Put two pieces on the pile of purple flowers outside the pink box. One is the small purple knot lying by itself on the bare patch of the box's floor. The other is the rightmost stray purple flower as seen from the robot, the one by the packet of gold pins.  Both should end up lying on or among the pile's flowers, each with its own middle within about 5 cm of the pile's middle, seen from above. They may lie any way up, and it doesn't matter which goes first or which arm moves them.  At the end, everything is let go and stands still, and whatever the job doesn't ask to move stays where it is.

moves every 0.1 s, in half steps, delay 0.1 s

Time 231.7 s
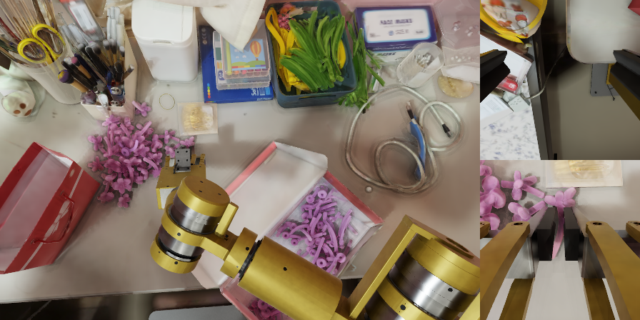C573 R474693312494580560600501509008e543607233 L360661244500600497600500503091e324614218

hold
hold
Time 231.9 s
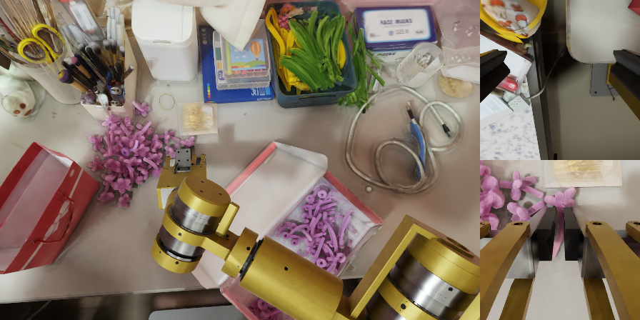C573 R474693312494580560600501509008e543607233 L360661244500600497600500503091e324614218

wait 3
R500486500
R500470500
R497434503
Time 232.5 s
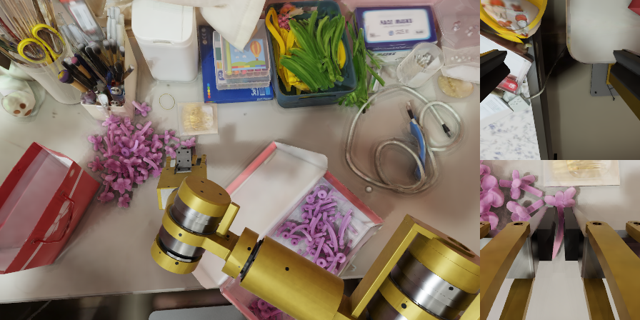C573 R475691312495580560600501508008e544607234 L360661244500600497600500503091e324614218

R497404503
R473396505501488502500
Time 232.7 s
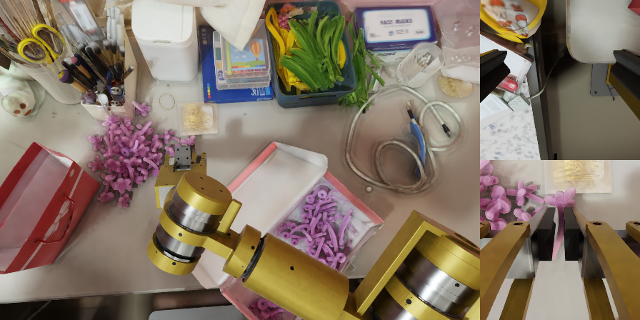C573 R475684311495581559600501508008e544605235 L360661244500600497600500503091e324614218

R453406504503478503500
R435434501502462506500
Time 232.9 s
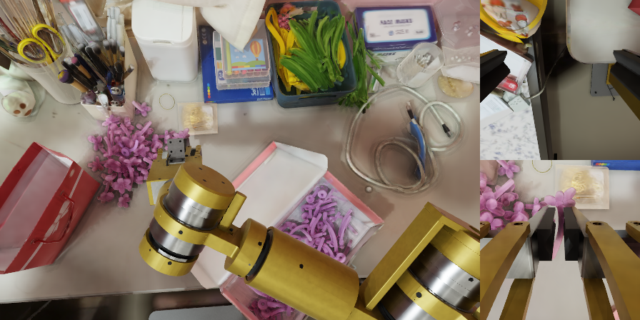C573 R471674311491580559599501514008e545602238 L360661244500600497600500503091e324614218

R422464499502444506500
R423484501504444507500
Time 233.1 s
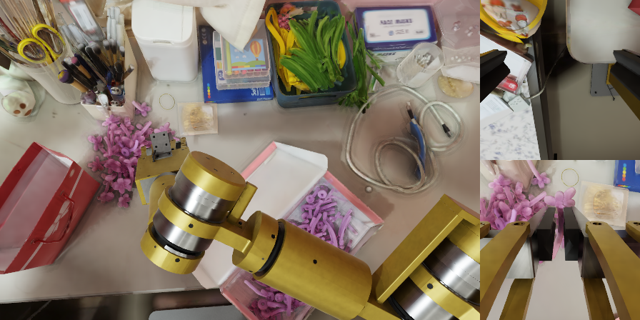C573 R462668311479579557595502532008e548601240 L360661244500600497600500503091e324614218

R421494501501446507500
R438506499500452506500
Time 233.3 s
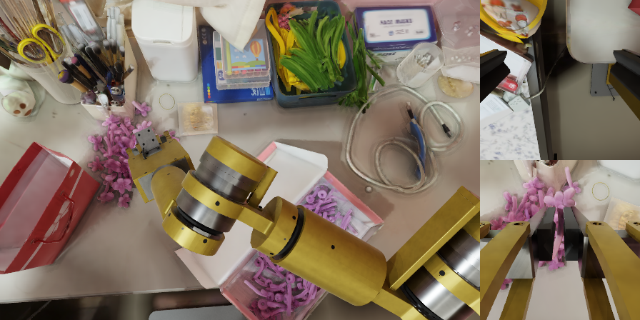C573 R451667309461578549582505558008e552602243 L360661244500600497600500503091e324614218

R456514501500462506500
R473532503500480503500
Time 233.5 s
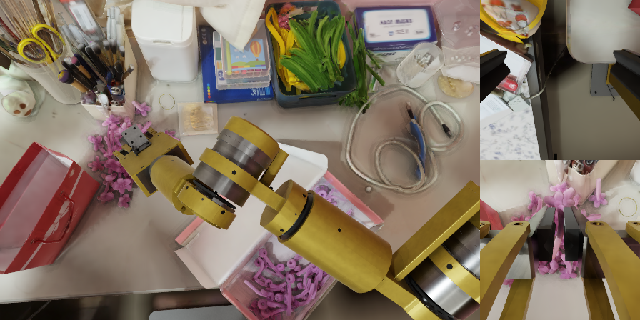C573 R446667309454577544574505567008e553602244 L360661244500600497600500503091e324614218

R482546500
R488540495
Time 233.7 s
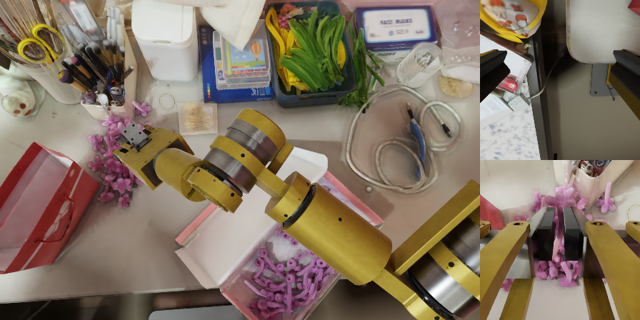C573 R445671311452577542571506570008e553603244 L360661244500600497600500503091e324614218

R493528492
R499514498
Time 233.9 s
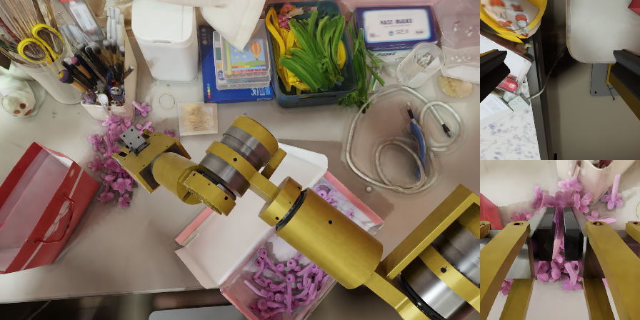C573 R443675310452577542571506570008e552604242 L360661244500600497600500503091e324614218

hold
hold
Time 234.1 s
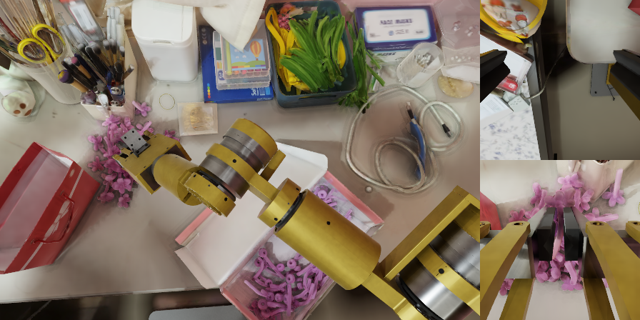C573 R444676310452577542571506570008e551604242 L360661244500600497600500503091e324614218

hold
hold
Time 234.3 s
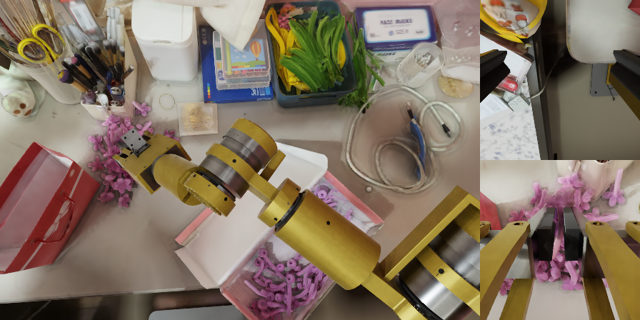C573 R444676310452577542571506570008e551604242 L360661244500600497600500503091e324614218

R500500500500500500513
R499500498500500500513
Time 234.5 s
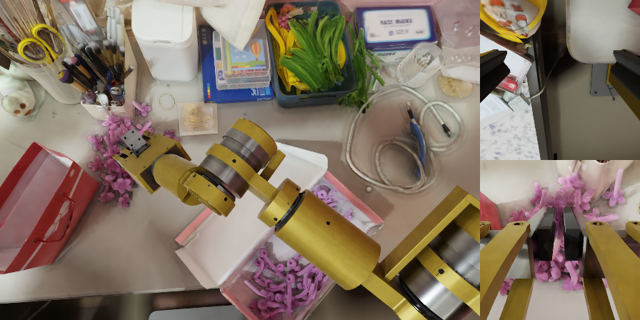C573 R444676310452577542571506570009e551604242 L360661244500600497600500503091e324614218

R500500500500500500510
hold
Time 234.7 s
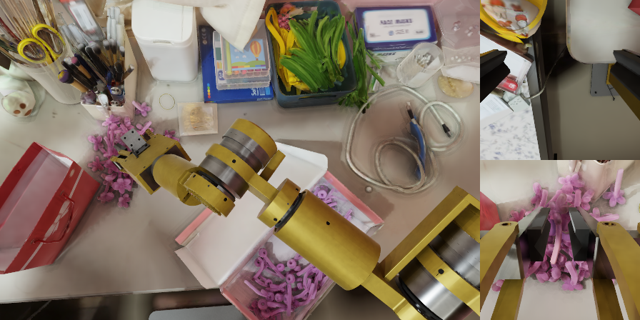C573 R443676310452577542571506570019e551604242 L360661244500600497600500503091e324614218

hold
hold
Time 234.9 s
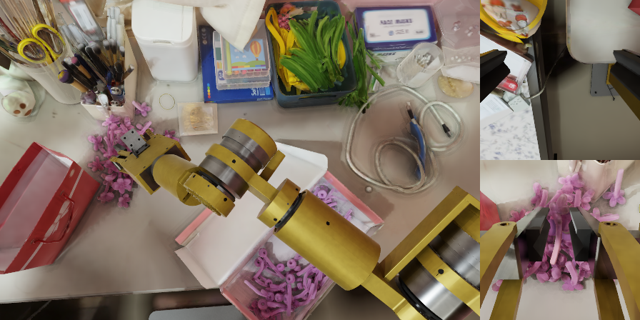C573 R443676310452577542571506570020e551604242 L360661244500600497600500503091e324614218

hold
R503486497
R506472495
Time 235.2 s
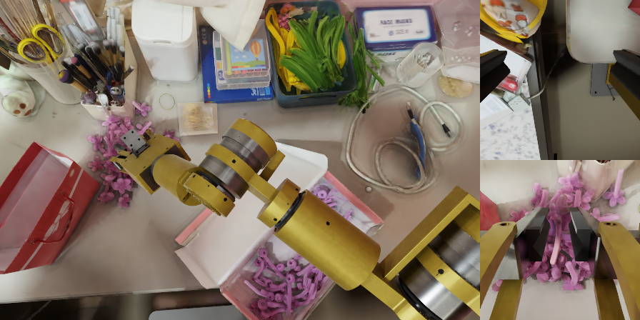C573 R443675309452577541570506571020e552604242 L360661244500600497600500503091e324614218

R518446484501500502521
R531428478501500502521
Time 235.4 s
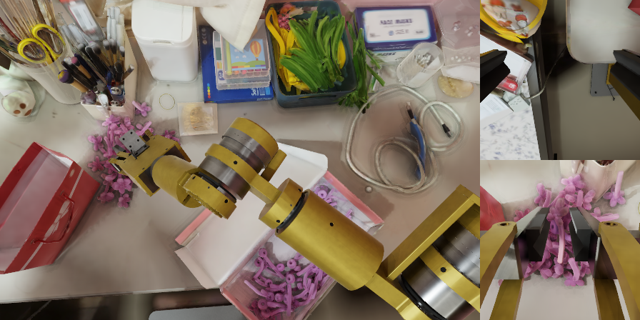C573 R444672308451577541571507571023e553604243 L360661244500600497600500503091e324614218

R535436480503498500536
R535448480502500499525
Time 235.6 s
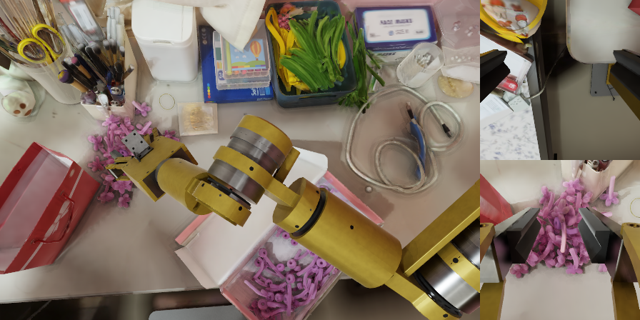C573 R448663304451577541570507571048e558604246 L360661244500600497600500503091e324614218

R525466486500500500522
R515476492501500502510
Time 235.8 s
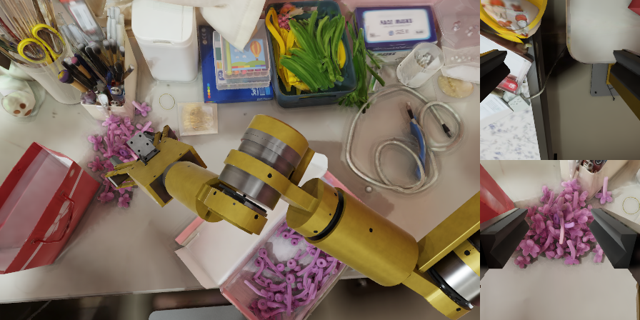C573 R451660302451577541570507571063e560604247 L360661244500600497600500503091e324614218

R509490498500500500506
R503498500
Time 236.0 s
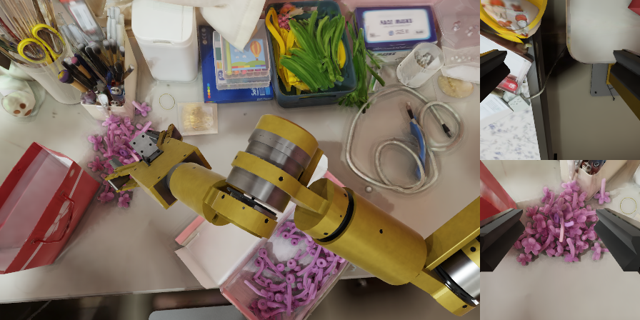C573 R452658302451577541570507571069e562604248 L360661244500600497600500503091e324614218

hold
hold
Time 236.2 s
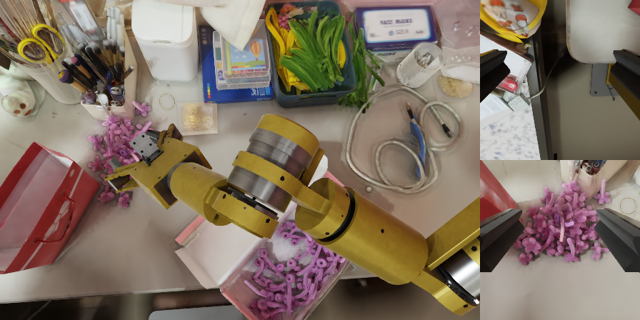C573 R452658302451577541570507571069e562604248 L360661244500600497600500503091e324614218

hold
hold
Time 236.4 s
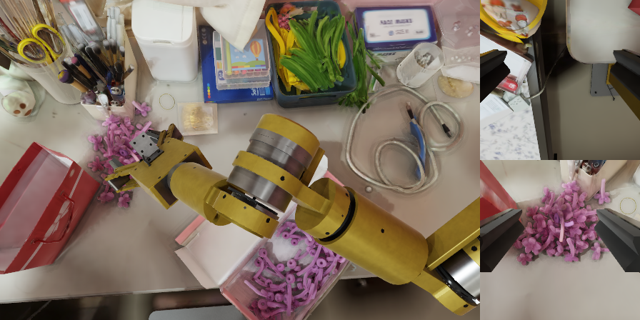C573 R452658302451577541570507571069e562604248 L360661244500600497600500503091e324614218

hold
hold
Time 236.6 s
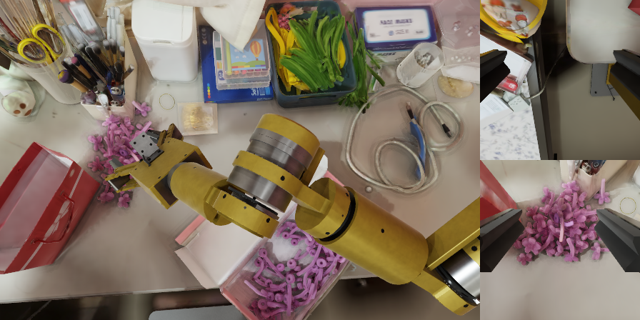C573 R452658302451577541570507571069e562604248 L360661244500600497600500503091e324614218

hold
hold
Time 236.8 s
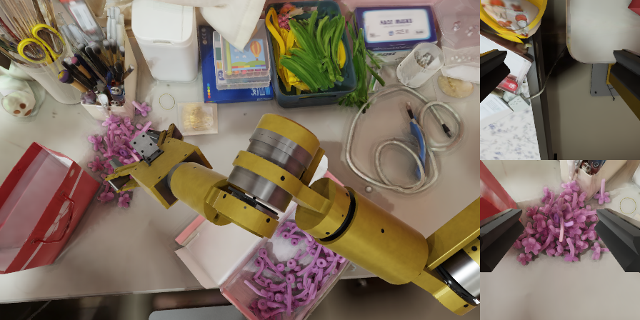C573 R452658302451577541570507571069e562604248 L360661244500600497600500503091e324614218

hold
hold
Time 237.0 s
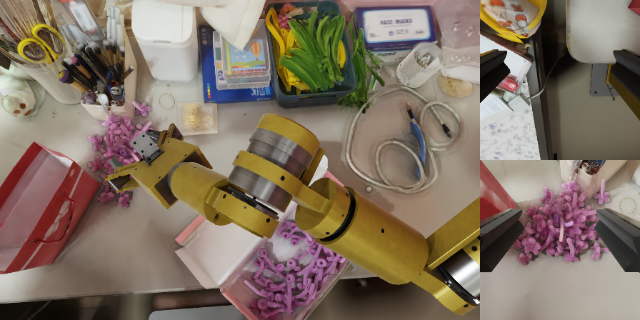C573 R452658302451577541570507571069e562604248 L360661244500600497600500503091e324614218

hold
hold
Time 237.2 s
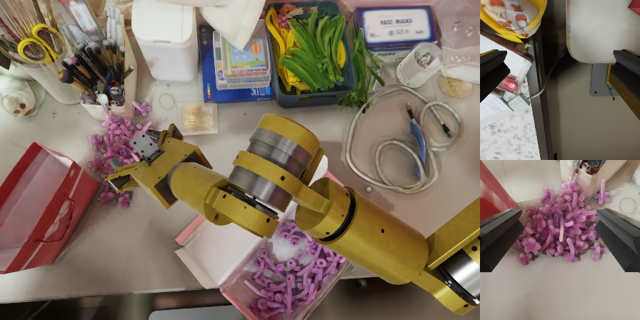C573 R452658302451577541570507571069e562604248 L360661244500600497600500503091e324614218

done
